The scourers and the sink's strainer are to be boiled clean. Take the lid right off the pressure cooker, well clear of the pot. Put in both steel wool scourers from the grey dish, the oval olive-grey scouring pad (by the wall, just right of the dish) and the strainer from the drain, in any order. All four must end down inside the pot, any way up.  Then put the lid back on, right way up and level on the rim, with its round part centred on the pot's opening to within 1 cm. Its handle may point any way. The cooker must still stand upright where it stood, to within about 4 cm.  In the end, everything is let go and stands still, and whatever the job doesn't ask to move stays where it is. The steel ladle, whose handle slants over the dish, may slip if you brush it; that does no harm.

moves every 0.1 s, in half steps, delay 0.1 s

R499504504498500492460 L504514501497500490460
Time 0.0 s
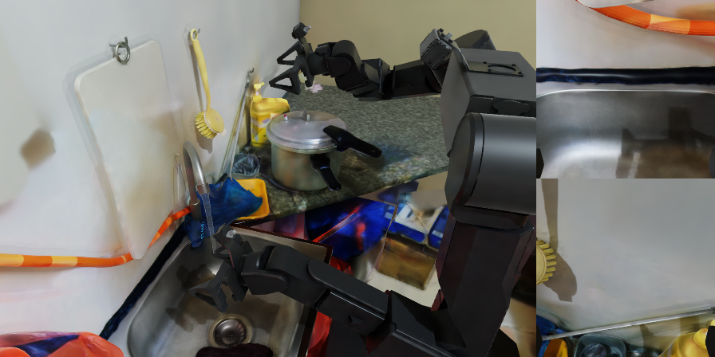C535 R504579485409529528520472594100e585593530 L468647377412539527529500596099e576654332

R497512505492498482460 L506522500494500483460
R497510511490498474460 L508532499492500475460
R495498523490502474465e501444516 L507540502491500471468
R494500527489504472482e502434518 L508544504490502470484
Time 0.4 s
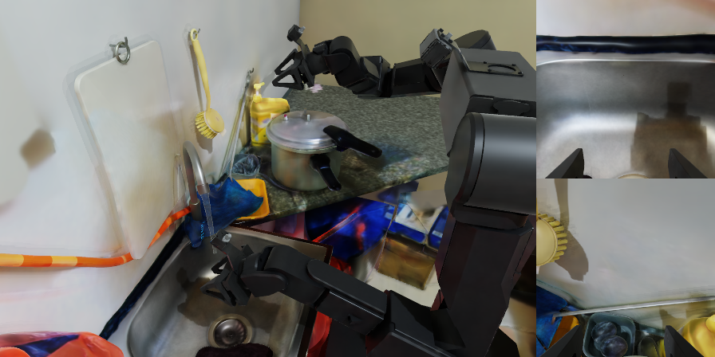C535 R505582484413544523513476596043e585591531 L471653376419553525529500596045e575654332

R495504529491502467494 L511550507489502466495
R496514527488502464500 L510552505486502464500
R492510528487504466500 L508550506487502466500
R493500530488504468500e506430513 L508550506487502466500
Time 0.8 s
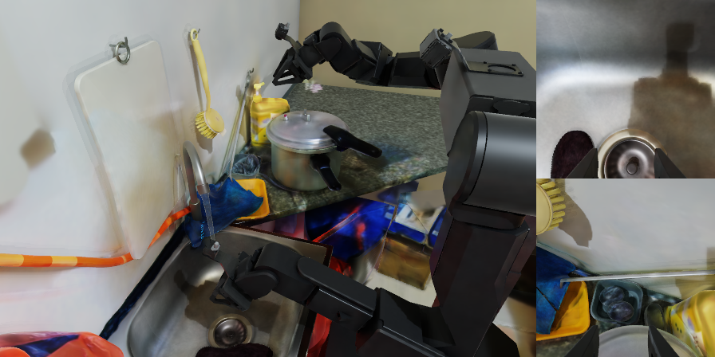C535 R505585487426565517507482598030e585581533 L474664377436574520530499595033e571654334

R494502533491502467500 L509552503488500464500
R495508531492502469500 L507550502488500468500
R494512527489504472500 L503542503490502474500
R497508522492504475500e501450502 L506536506493502477500
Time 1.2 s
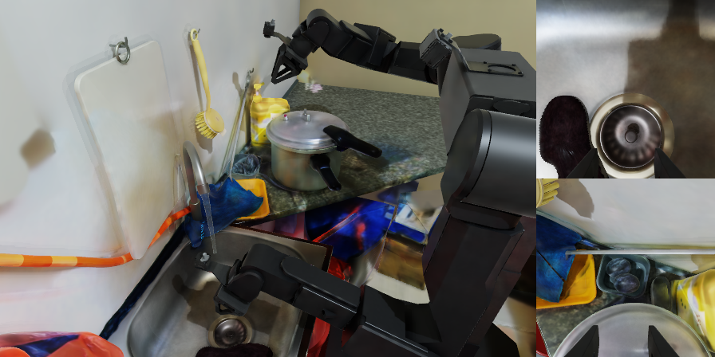C535 R504586490442580510502488599030e586570535 L477673376456589514530500595033e566654335

R497506522493504477500e501452502 L504528505494502481500
R497504522496504480500 L502520506495502485500
R496506520494504483500 L500516506496502489500
R499508515493504483500 L500514506497500490500
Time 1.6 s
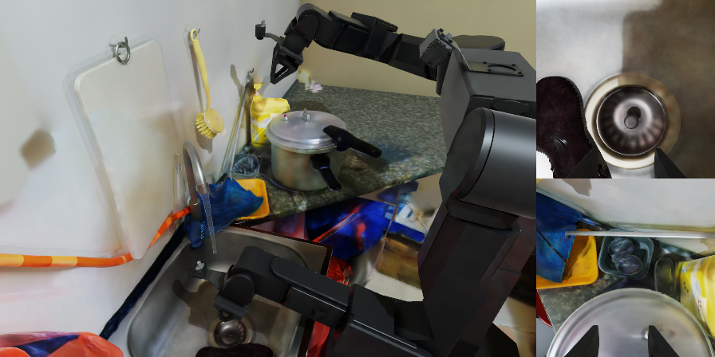C535 R504587493453588507500493600030e586563535 L478679376468594510530500595033e562654336

R498502513496504489500 L502510508498500492500e482494491
R498502513495502485500e499462498 L501510508498502492500e482494489
R500508513491500478500e497456497 L499512504496504493500
R497502522496504482500 L493506492494500496500
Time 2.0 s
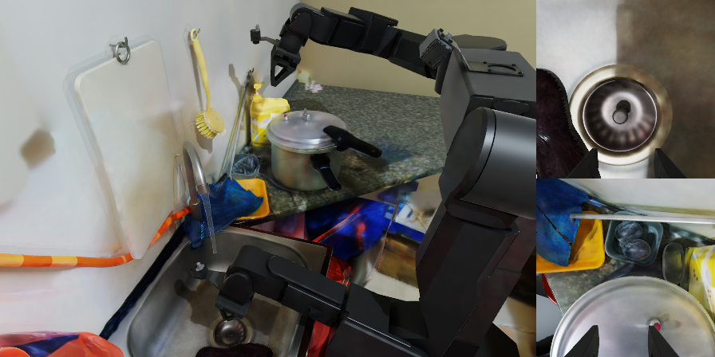C535 R504589493463593502498497600030e585559535 L480682378474596510530498595033e560653337

R497502522496506487500 L496502495
R499504511498504492500 L495498497
R497500505e499482498 L493496498e489496487
Re499484498 L492496496e489496487
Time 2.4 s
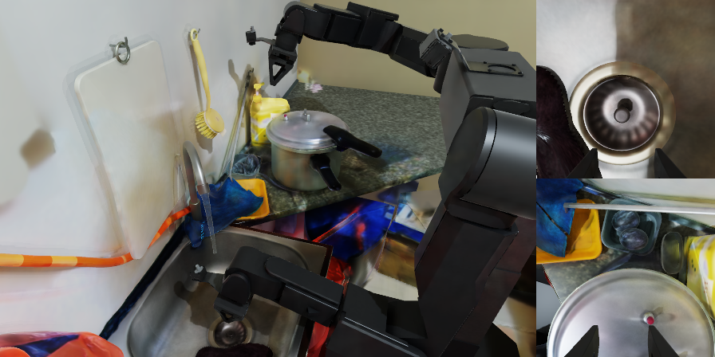C535 R504590495469595501499499600030e585555534 L480682378477597509530499595033e559653336

R501496502 L492496496
L495498497
hold
hold
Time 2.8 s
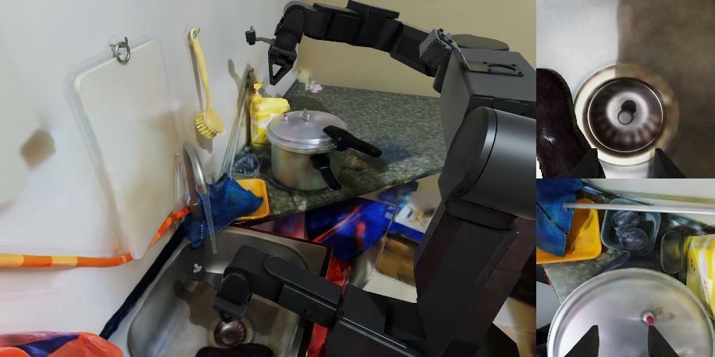C535 R504590495470595501500499600030e585554534 L479682377476597508530500595033e558653335

hold
hold
hold
hold
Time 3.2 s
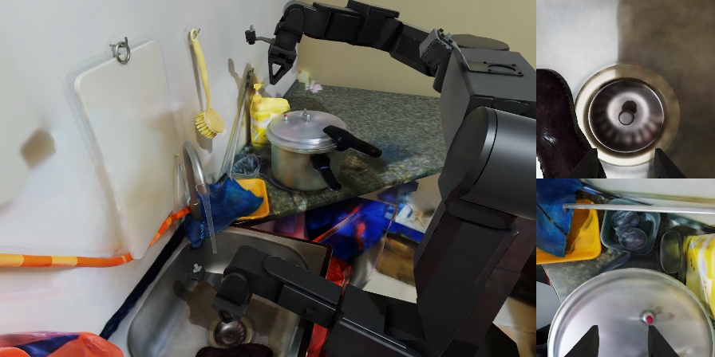C535 R504589496470595501500499600030e585553534 L479682377476597507530500595033e558653335

hold
R513510502500492500500 L500508500
R528518503499484498500 L500518500
R547530510499478498500 L502530499
R557538507499472498500e569492511 L504536499
R568550501498468494500e573490510 L508542498
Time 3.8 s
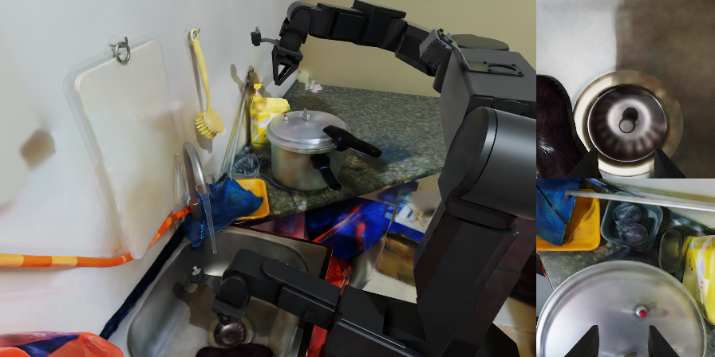C535 R508592497470595497487500599030e592554535 L478685377475596508530500595033e558653335

R572544508503468495500 L508546498501502497500e504498486
R565536506500470500500 L512542498e504498486
R559540502499476498500 L514536491
R550544499500482494500 L511526494
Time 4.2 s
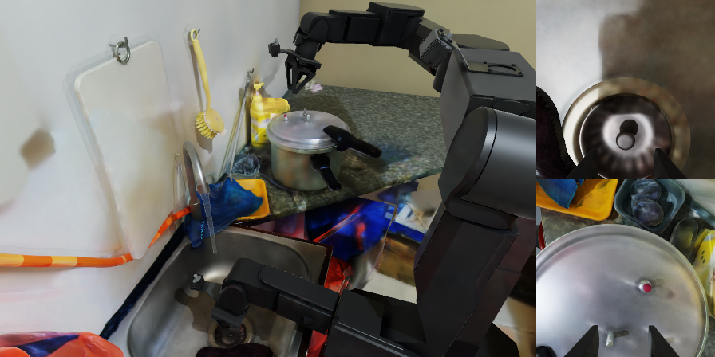C535 R519598499471595491467499594030e604553537 L477691378475596509531499595033e558652334

R541542495501486496500 L510518499
R530536497501490497500e521496500 L510514499
R531534498501494496500e518494498 L510512499
R523524499503494497500 L510512499
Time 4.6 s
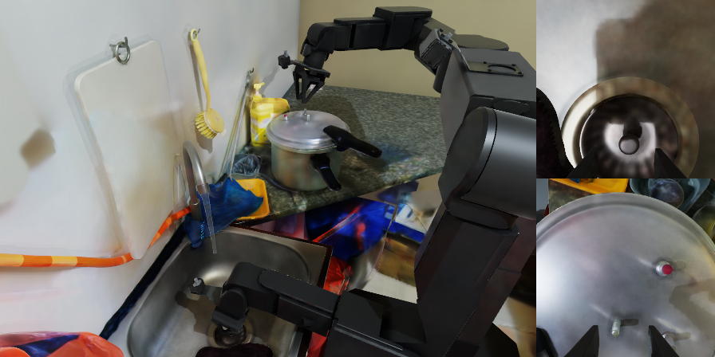C535 R526606498475596487459502591030e610554537 L477693377475596509531499595033e558652333

R514510498503494503500 L510512499
R514510498 L510510499e501498489
R520516498502496499500 L511510501e500498487
R520520496 L510508497
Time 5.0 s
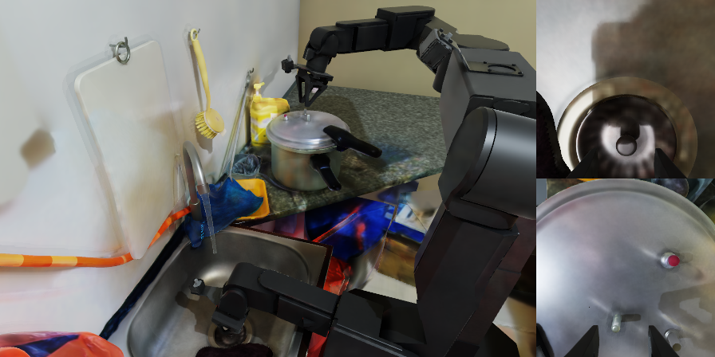C535 R527607499475596488458500591030e611554537 L478693377475596509531499595033e558652333

R518518496502494499500 L507508496
R515516495 L508508498
R513514496 L504506499
R511512494
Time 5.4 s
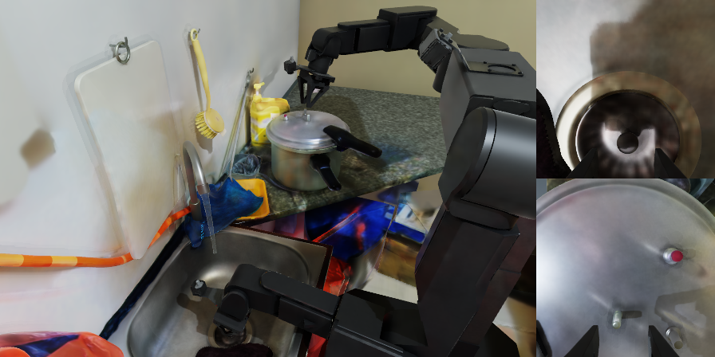C535 R528608499474596488456500590030e613554537 L479694377476597509531499595033e558652332

R511512494
R511512494
R508508498
R504504499
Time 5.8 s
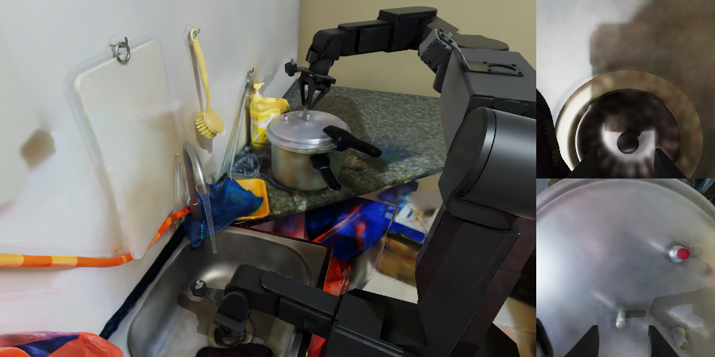C535 R529609499475596488455500589030e613554537 L479695377476597509531499595033e558652332

hold
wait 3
R502514499 L501506502
R504528499 L501514502
R508540498 L503524501
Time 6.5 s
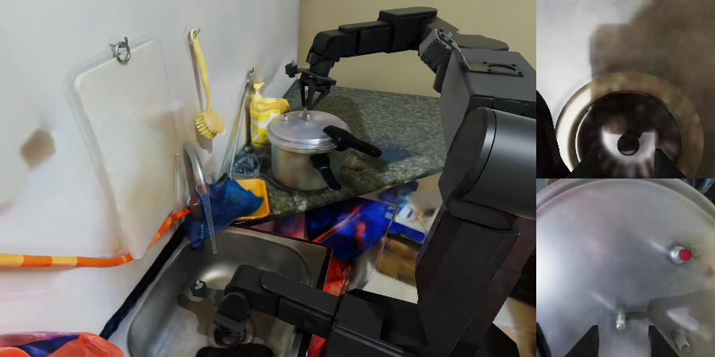C535 R529611498474596488455499589030e613554537 L478695377475596509531499595033e558652332

R508542498 L503528503
R504530499 L506526504
R504518499 L506522504
R500506500 L504516505
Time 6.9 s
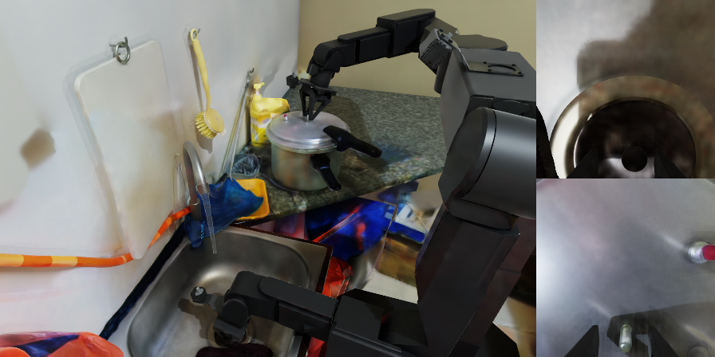C535 R530618498475596488455500589030e612556537 L478700376475596508530500595033e558652332

L504512505
R500502500500500500471 L504506507500500500467
R500500500500500500471 L504502507500500500467
R500502500500500500485 L505502509501500497480e497498499
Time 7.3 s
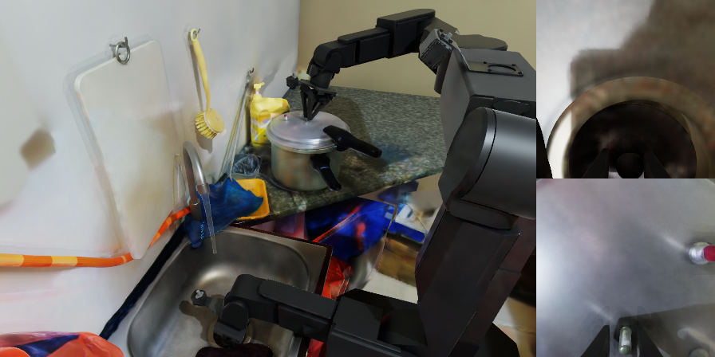C535 R530618498475596488455499589007e612556537 L478701376475597508530500595015e558652332

R500502500500500500495 L505502509501500497486
R500502500499500498495 L503502510500502500486
R500502500499500498495 L501502504500502500486
R499482498 L503484501
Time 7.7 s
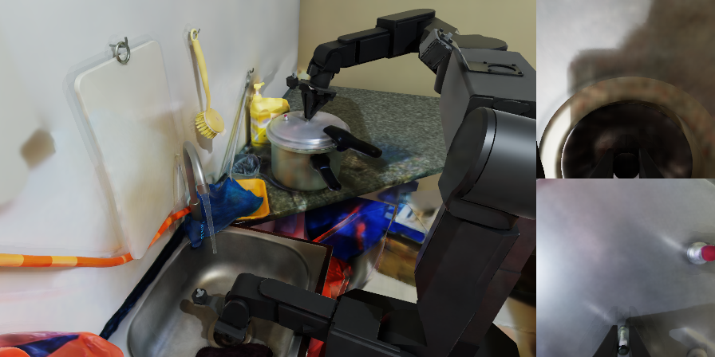C535 R530618498475596488455499589007e613556537 L478701377475597508530500595015e558652332

R499464498 L504466501
R515454508 L504438507505504509490
R526450515500500506495 L503418510507506517490
R521450519501502510495 L503430501507506515490
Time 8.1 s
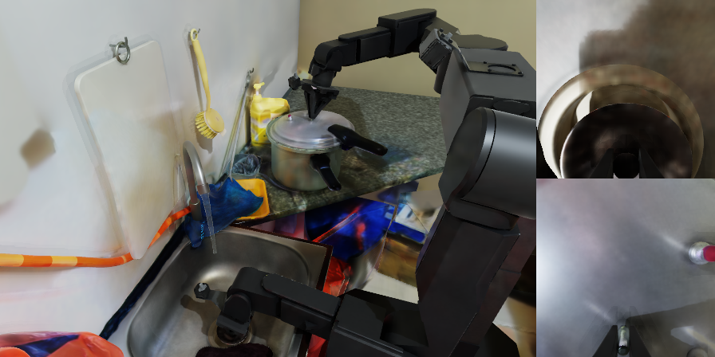C535 R535617499480597488455502589007e615555537 L481696378476597509532499595015e559652331

R521450519499500511495 L503430501508508518490
R528448516499498511495 L508422504509508520490
R540448527502502512495 L514412506509510522490
R521456520502502512495 L506436504507506517490e504490467
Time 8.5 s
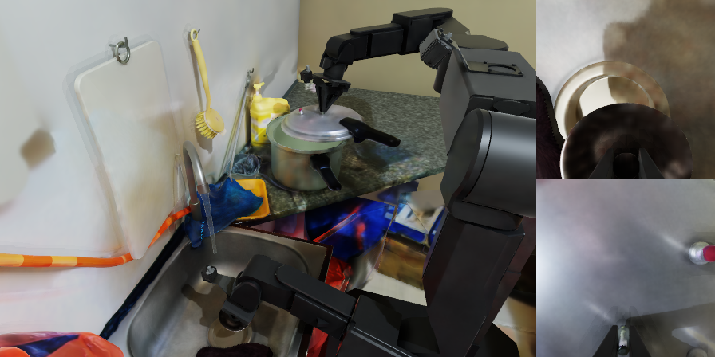C535 R543613503480597487454502589007e625555536 L483684380467593515537498593015e562652328

R524462517501500510495 L504434501508508518490e500488462
R535464518501498508495 L509426503507512521490
R550464530501502510495 L516410510512512524490
R532468528501504510495 L511432509510508518490
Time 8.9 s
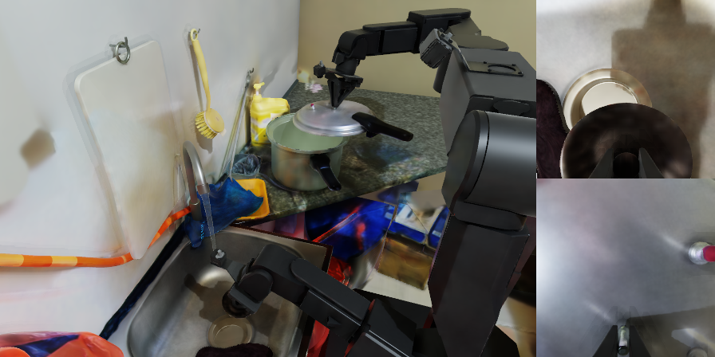C535 R553612507481597487454502589007e637554533 L485673381459589522543498590015e564650322

R529470524501502510495 L509432503508508518490
R538472526501500510495 L512424505509510520490e501486464
R552474538501504510495 L516410505512512525490e499484458
R533474531501506510495 L511430503507510521490
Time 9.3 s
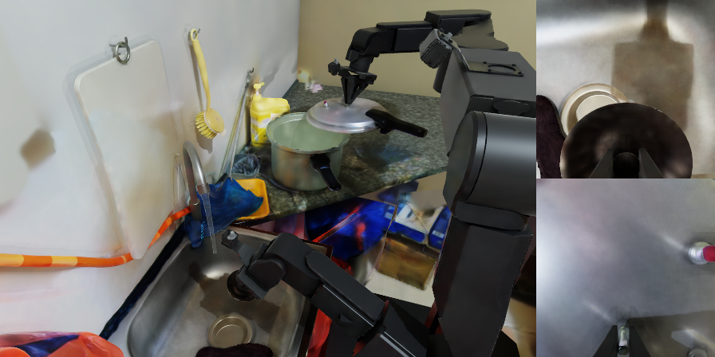C535 R563611510481597487453502588007e649555528 L488661383451582530549497587015e566649319

R529476533501506510495 L516440510509510516490
R539476538501502510495 L518438515512512517490
R557476547501508510495 L519428515513514521490
R532478540501510508495e542482468 L513448506509510514490
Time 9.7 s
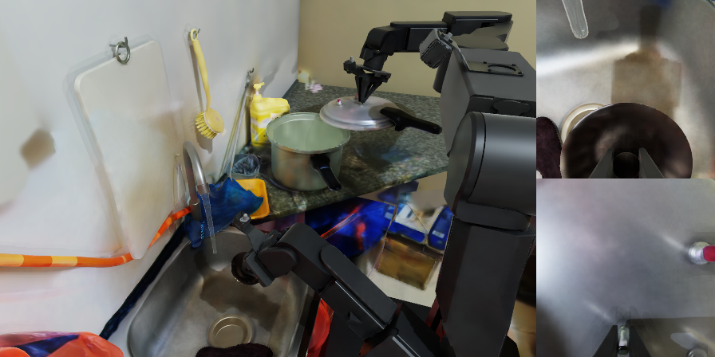C535 R576611516480597487452503588007e660554521 L491649386445573541557497582015e566647315

R528482535501506510495e531476471 L509454510511510513490e494488475
R543492536 L510454518516512516490e494486475
R561496546503506503495 L515450520514516518490
R561508552503510503495 L519456527516518516490
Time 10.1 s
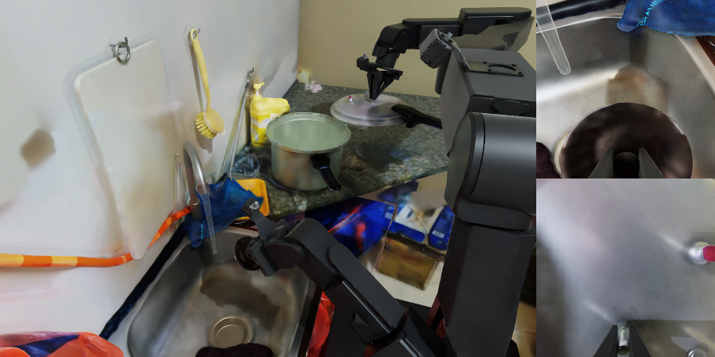C535 R584610519478597485451502587007e667551515 L492643389442565550562496578015e566646311

R554520544501508504495 L518458530518518515490
R548522539502506506495 L515464527517518513490
R539528538502506508495 L514466525517518513490
R533540536502506508495e518518484 L514466525515516514490
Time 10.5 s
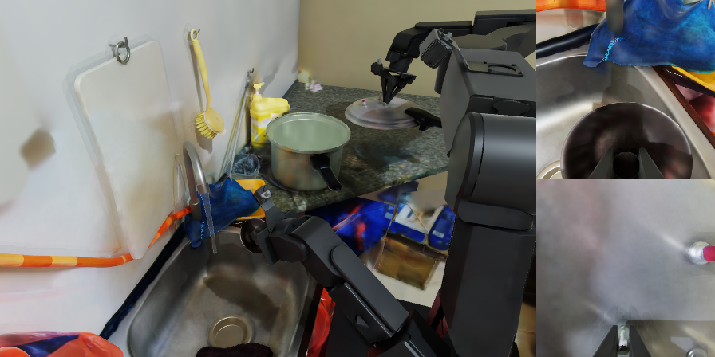C535 R596617524479597486452502588007e674552509 L495636396444552565573493568015e566645310

R531546532500506506495e513522489 L514468525514516512490
R528550527499506504495 L516468529516518512490
R517554526502506506495 L512468525515518514490
R511556522502504506495 L510466526517516513490
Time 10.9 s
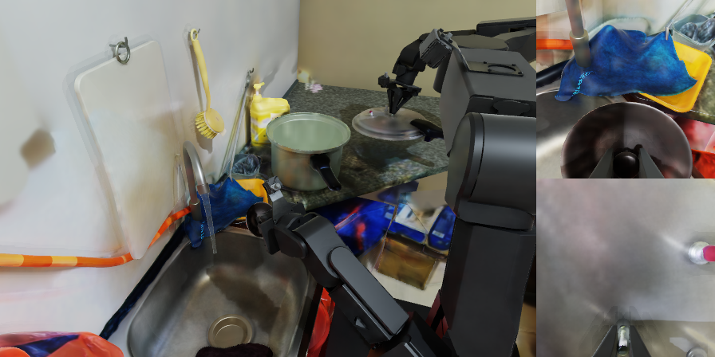C535 R604630528479597487453502588007e676557507 L499629403450537578582492556015e565644309

R504558518500504506495 L506468525517516513490
R501562516500506506495 L507466527517516513490
R497562516502504506495 L507468527515516514490
R494554514500504506495 L507468529517518513490
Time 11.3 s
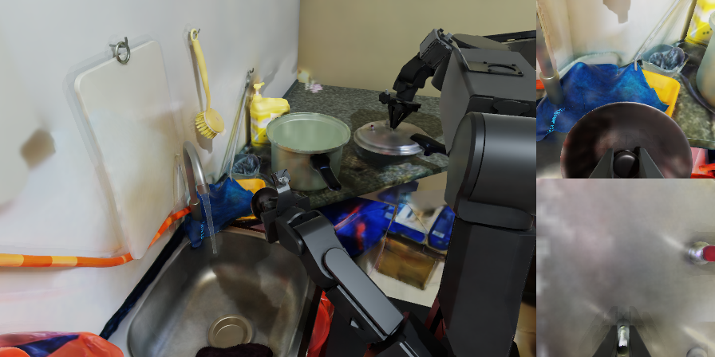C535 R607643529479597486453502588007e676564508 L501624408456524586588493547015e563644309

R492544513501504508495e490520509 L507470527514516512490
R490534516502504506495e489508512 L502474520512512511490
R494522513 L503478516511510509490
R491516511 L503480516509510508490
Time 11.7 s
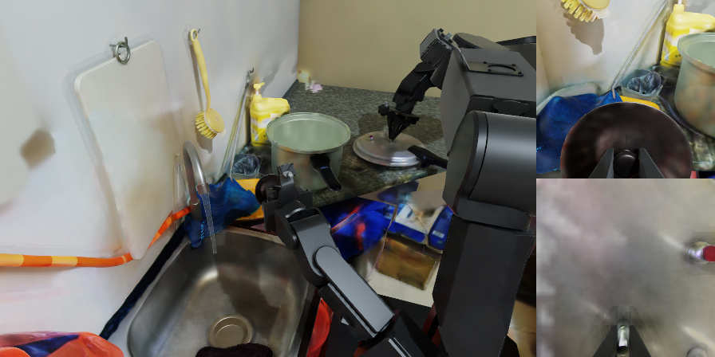C535 R608653529478597486455502589007e676568508 L503620413464512592593496537015e560644310

R480508515502500508495 L501480516509508508490
R476504516504500507495 L500478515509508508490
R480504517504500505495e488496514 L501482510508506506490
R486504515e486490515 L501482510508506504490
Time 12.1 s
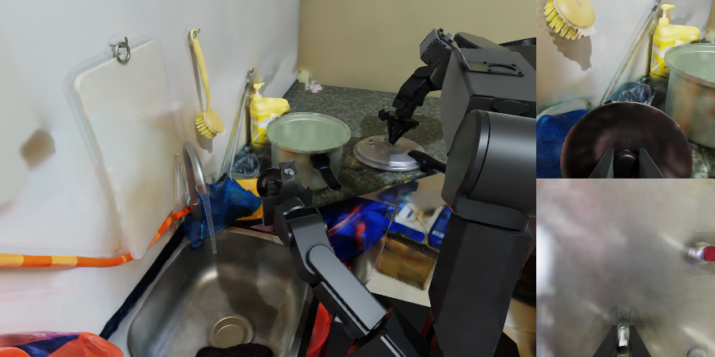C535 R608656530476596487455501589007e675569509 L504617416469506595595498531015e558644311

R487502513 L504482511508506504490
R490506509 L502478514508506506490
R492506509 L501482510508506504490
R494506508 L500486506505502503490
